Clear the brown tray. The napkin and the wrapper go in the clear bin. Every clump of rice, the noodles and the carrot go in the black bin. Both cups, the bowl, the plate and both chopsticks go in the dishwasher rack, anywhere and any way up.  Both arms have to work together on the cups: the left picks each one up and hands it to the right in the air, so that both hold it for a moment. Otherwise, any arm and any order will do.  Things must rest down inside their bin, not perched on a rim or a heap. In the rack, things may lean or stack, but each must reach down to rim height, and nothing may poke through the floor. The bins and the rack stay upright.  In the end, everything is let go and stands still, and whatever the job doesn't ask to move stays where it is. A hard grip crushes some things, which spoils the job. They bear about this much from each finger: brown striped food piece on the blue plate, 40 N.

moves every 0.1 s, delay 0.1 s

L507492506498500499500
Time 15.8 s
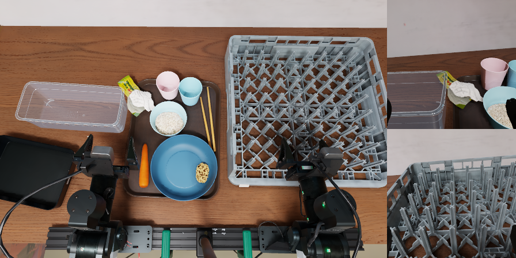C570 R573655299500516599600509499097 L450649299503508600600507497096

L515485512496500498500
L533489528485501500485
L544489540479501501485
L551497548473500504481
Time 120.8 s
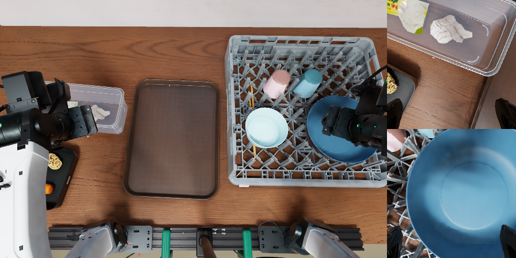C570 R594646306512591540595500469080 L427647306488591539596500528078

L500496501
L499495502
L499495502
L499495502
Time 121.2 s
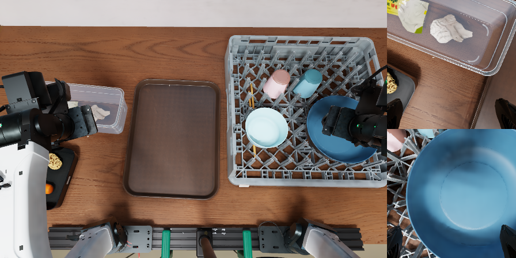C570 R594646306512591540595500469080 L427647306488591539596500528078

L499495502
L499495502
L499495502
L500495501
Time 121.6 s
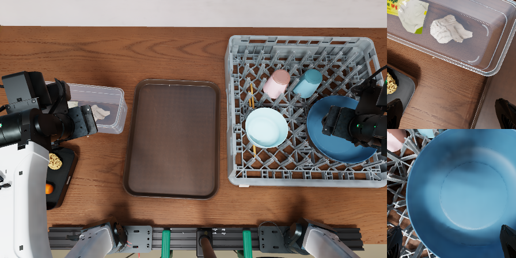C570 R594646306512591540595500469080 L427647306488591539596500528078

L500495501
L499495501
L499495501
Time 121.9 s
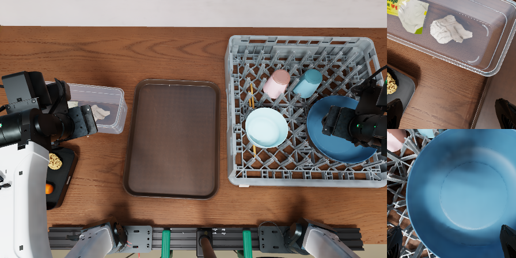C570 R594646306512591540595500469080 L427647306488591539596500528078

L499495501
L499495501
L499495501
L499495501
L499495501
L499495501
L499495501
L499496501
L499496501
L500496501
L500496501
L500496501
L499496501
L499496501
L499496501
L500496501
L500496501
L499496501
done
